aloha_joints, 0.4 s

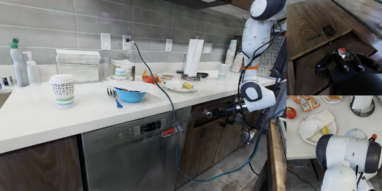R joints -28 47 -14 -138 133 118 -136, 395 -227 -164, 78 8 -62, 32 81 50, 37. Camera 236 720 273, 58 -73 -36, -76 -64 7
[-0.488, 0.829, -0.245, -2.409, 2.327, 2.054, -2.381, 0.42]

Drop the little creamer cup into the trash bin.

[-0.521, 1.059, -0.165, -2.185, 2.580, 1.871, -2.446, 0.00]
